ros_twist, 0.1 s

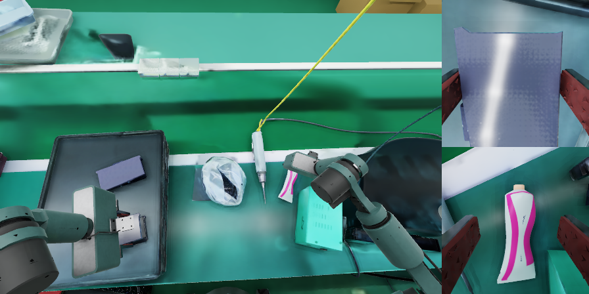R 613 -217 87, 29 -1 -96, -36 -93 -9, 53. L 445 279 190, 4 -17 -99, -98 -22 0, 65. Camera 396 74 759, 42 -5 -91, -5 -100 4

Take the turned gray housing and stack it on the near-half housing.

right_twist: {linear: {x: 0.016, y: -0.025, z: -0.150}, angular: {x: 0.21, y: 0.35, z: -0.02}}
right_gripper: {position: 0.053}
left_twist: {linear: {x: 0.004, y: -0.003, z: -0.023}, angular: {x: 0.00, y: 0.00, z: 0.00}}
left_gripper: {position: 0.024}
